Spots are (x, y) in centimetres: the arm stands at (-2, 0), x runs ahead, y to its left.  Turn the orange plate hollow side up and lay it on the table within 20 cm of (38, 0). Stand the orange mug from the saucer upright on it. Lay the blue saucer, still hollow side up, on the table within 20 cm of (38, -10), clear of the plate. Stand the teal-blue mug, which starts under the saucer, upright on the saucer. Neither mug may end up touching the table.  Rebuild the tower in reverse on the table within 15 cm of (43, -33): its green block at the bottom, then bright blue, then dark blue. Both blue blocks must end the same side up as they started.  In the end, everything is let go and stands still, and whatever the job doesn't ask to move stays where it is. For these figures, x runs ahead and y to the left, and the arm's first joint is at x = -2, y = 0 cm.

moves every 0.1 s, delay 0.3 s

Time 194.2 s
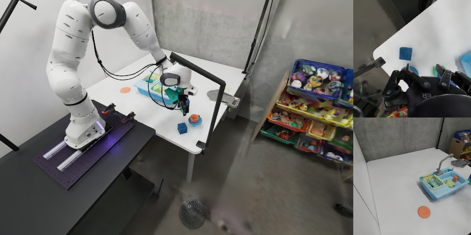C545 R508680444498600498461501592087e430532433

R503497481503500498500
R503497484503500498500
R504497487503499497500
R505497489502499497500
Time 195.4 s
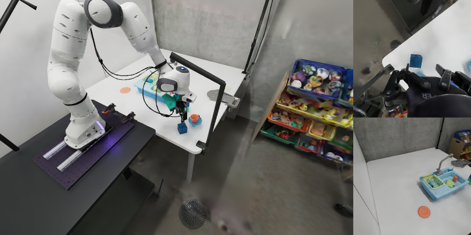C545 R505681430497600498463501593087e431530427

R507496499502499497500
R506497499502499497500
R504498499
hold
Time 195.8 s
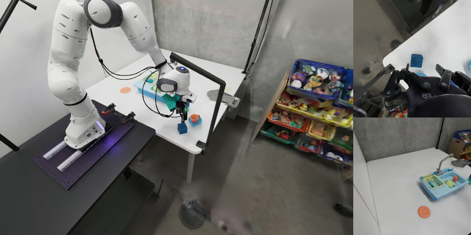C545 R506680430498600499463500593087e431529427

hold
hold
hold
hold
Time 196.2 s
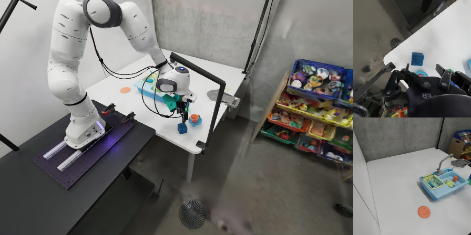C545 R507680429500600500462500593087e431529427

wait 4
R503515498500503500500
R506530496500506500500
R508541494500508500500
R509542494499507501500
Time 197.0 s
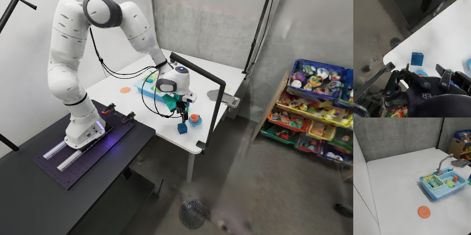C545 R507680430501600500462500593087e431529426

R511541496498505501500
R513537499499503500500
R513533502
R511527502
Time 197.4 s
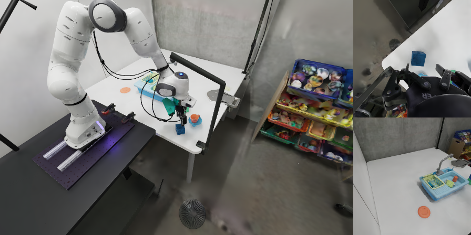C545 R506687428500600501468499595087e435533426

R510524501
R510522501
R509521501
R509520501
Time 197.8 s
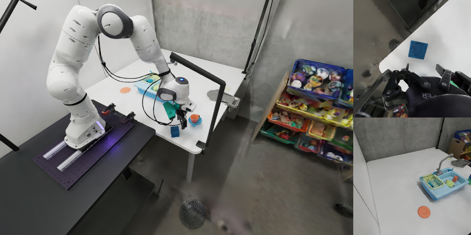C545 R507694428500600501470499595087e439538427

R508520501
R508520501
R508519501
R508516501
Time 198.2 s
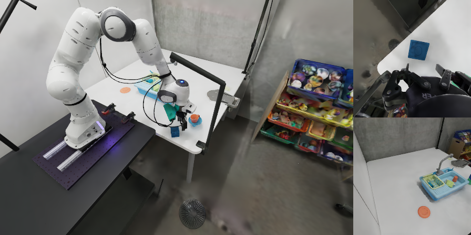C545 R507697428500600501470499595087e441541427

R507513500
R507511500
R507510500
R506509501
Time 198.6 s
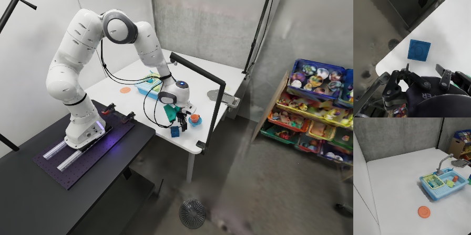C545 R508700428500600501470499595087e442543427

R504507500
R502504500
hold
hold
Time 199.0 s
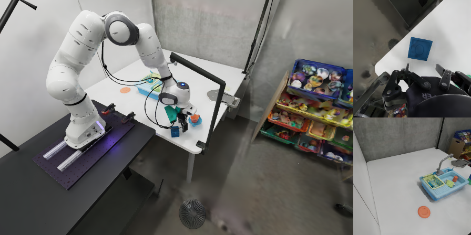C545 R509702428501600501470499595087e443544428

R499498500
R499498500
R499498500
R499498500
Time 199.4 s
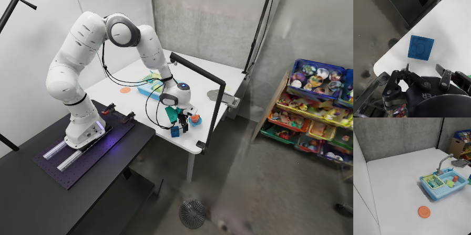C545 R510703428501600501470500595087e444546428

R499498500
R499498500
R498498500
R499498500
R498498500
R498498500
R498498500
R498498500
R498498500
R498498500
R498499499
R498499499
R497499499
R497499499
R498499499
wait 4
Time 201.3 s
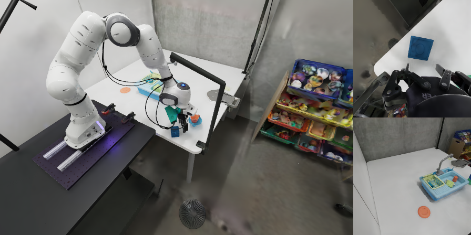C545 R509702428501600501470499595087e444545428

hold
R497499490499505500500
R493498481499510500500
R485498478500514500500
R480498481500515500500
R483498488500513499500
R485499494499509498500
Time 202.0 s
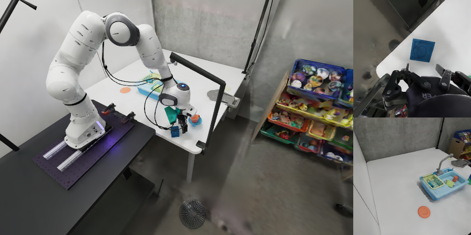C545 R508702425500600500474500596087e443545427

R487499498499506498500
R488500500500505497500
R493500502500504497500
R494500503500503497500
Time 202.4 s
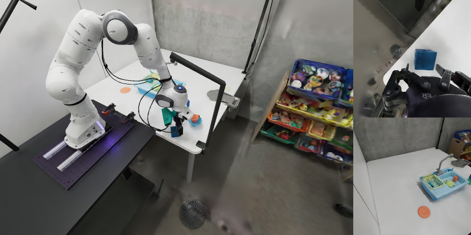C545 R502702421498600500483499598087e443543426

R495500502500503497500
R495500502500503497500
R494500501500503497500
R495500501500503497500
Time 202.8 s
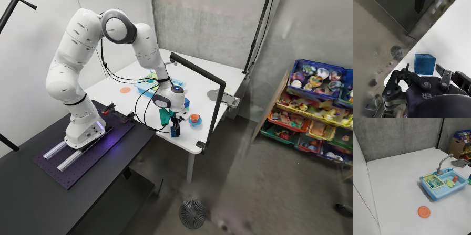C545 R498702420498600500484500599087e442542426

R498499502501503497500
R501499502501503497500
R503499502501502497500
R504499502500502497500
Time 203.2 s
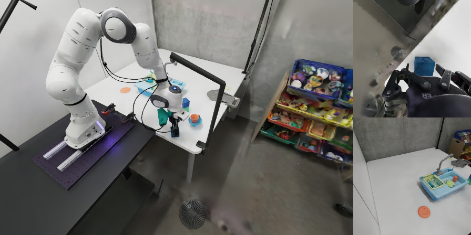C545 R496703420498600500484500599087e442541426

R504500502500502498500
R504500503
R504500503
R503500502
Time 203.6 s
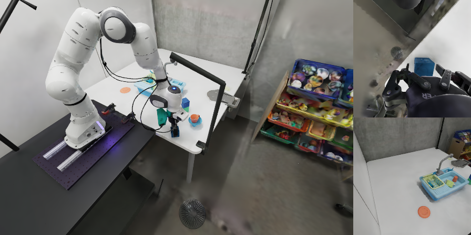C545 R495702420498600500485500599087e441540425

hold
hold
hold
hold
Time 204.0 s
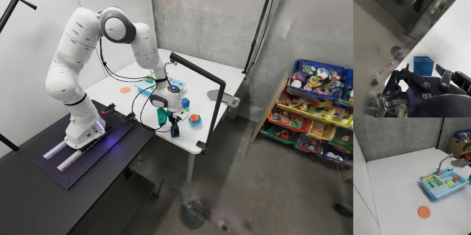C545 R496702421500600500486500599087e441540425

hold
R500501500500499500460
R500501500500499500460
R500501500500499500460
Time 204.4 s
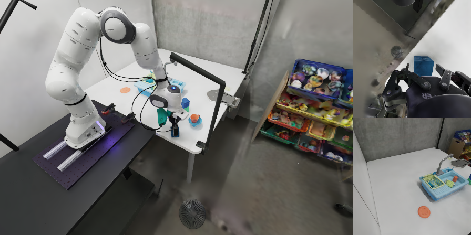C545 R496702421500600500487500599087e441540425

R500501499500499500460
R500501499500499500460
R500501499500499500460
R500501499500499500460
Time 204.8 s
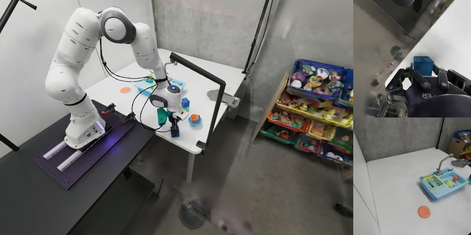C545 R496702421500600500487500599061e442540425

R500501499500499500460
hold
hold
hold
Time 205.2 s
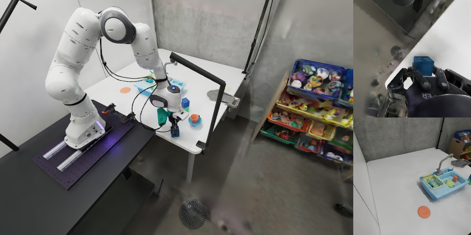C545 R496702421500600500487500599055e442540425

hold
hold
hold
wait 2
R500488499
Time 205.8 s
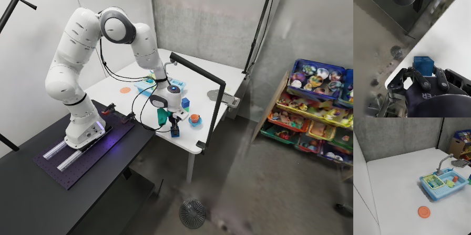C545 R496702421500600500486500599055e442540424

R500476499
R504459513500497500490
R507445527500494500490
R507445541500493501490
R506452548500494502490
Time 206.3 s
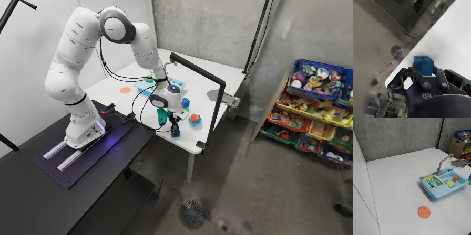C545 R497701420501600500485500599055e441539425

R504461549500495502490
R502475533499498502490
R506479531499498502490
R509480532499497502490
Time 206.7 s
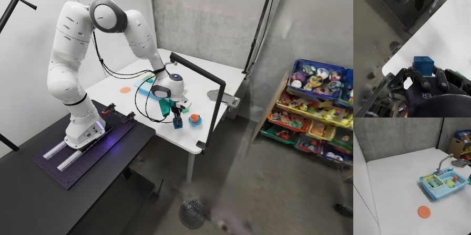C545 R501688430502600501475500597055e434532427

R513477539499496502490
R511480532
R511479535499498502490
R511478537499498502490
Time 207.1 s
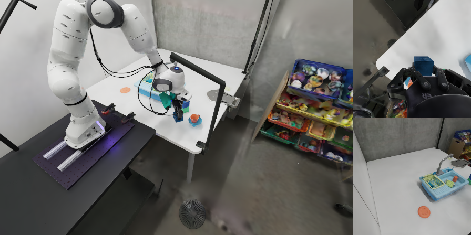C545 R502683440502600501469500595055e430530430

R513476542499497502490
R511480534
R511480535499498502490
R511479537498497502490
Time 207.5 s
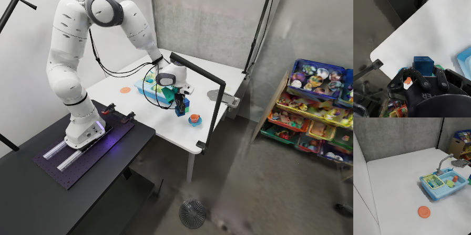C545 R505679450502600501464499593055e428530433

R513478542498496502490
R510482534498498502490
R511484537498498502490
R512488537498497502490
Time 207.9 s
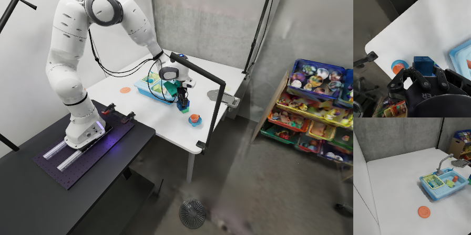C545 R509674460502600502458499591055e427530435

R513489539498497502490
R512492537498498501490
R510501532498499501490
R507508527
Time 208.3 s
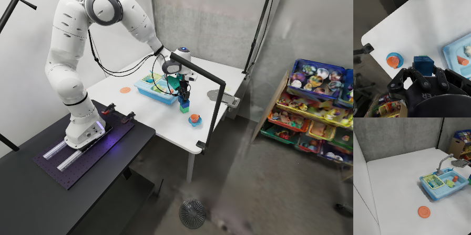C545 R511669469501600502453499588055e426530437

R506512522498500502490
R505511518497501502490
R504510515498501502490
R502509512498502502490
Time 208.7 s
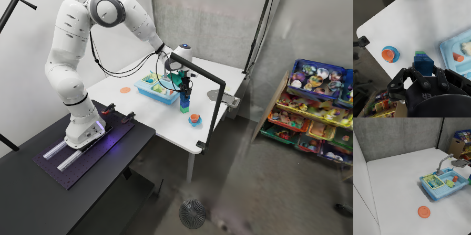C545 R514669476502600502450499587055e427532439

R501509511498502502490
R501509510498502502490
R501509510499502502490
R501506510
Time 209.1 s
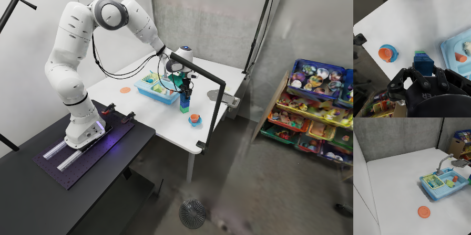C545 R515672478502600502449499586055e429535441

R501503510
R502500510
R502499510
R501499509
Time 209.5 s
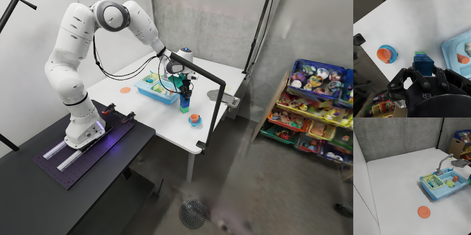C545 R515675478501600501449500586055e430537442

R500500506
R499501503
hold
hold
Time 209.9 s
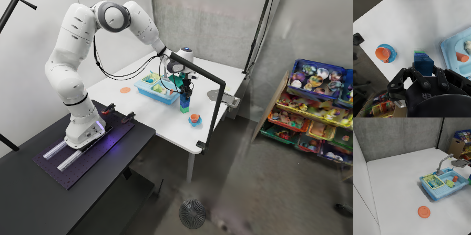C545 R515675480500600501450499587055e430538442

hold
hold
hold
hold
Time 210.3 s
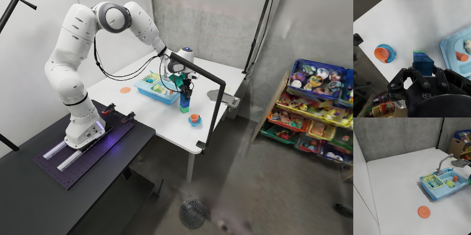C545 R515675480500600501451499587055e430539443

R500499498
R500499498
hold
hold
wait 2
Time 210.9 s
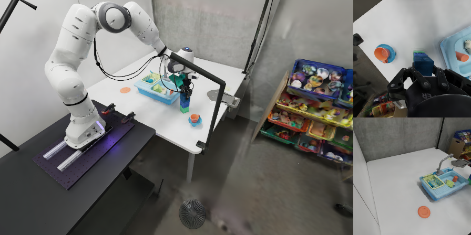C545 R515675480500600500451499587055e430539443

R499499500500500500521
R499499500500500500521
R499499500500500500521
R499500500500500500515
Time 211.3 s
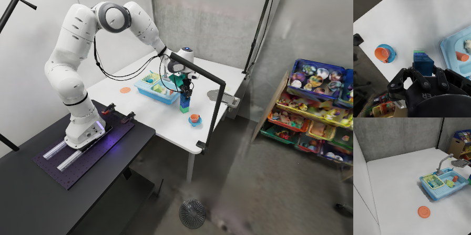C545 R515675480500600500451500587055e430539443

R499500499500500500506
hold
hold
hold
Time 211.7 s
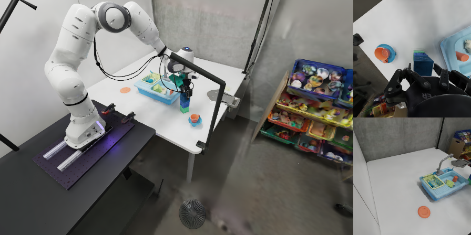C545 R515675480500600500451500587076e430538443

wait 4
R499487500
R500475500
R496458502
R491445503
R480440505
R470440507
R473458503
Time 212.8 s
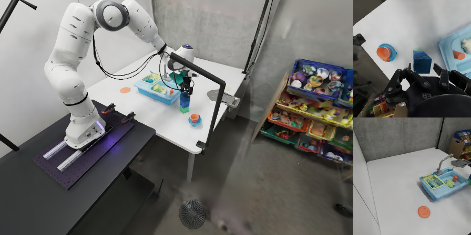C545 R516669481500600501451499587076e428536442

R481475499
R490490494
R497499492
R500501493
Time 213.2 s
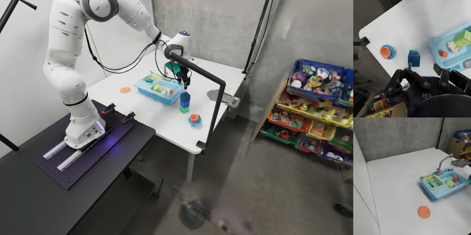C545 R510654485499600502451498587076e421527438

R502499495
R502498498
R502498499
R502498500
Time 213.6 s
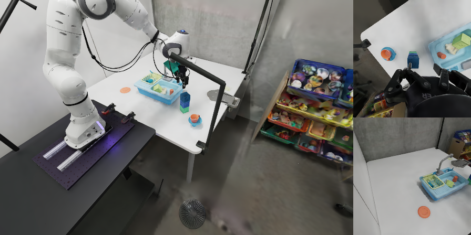C545 R508653483499600501451498587076e419525437

R501498501
hold
Re492502512
Re484505525
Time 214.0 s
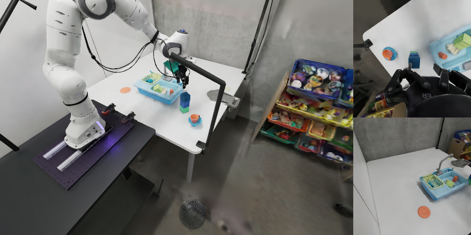C545 R508652483500600500451500587076e419525437

R499501502e478509536
R499504504e476515543
R501506504e476520545
R505506502e477524546
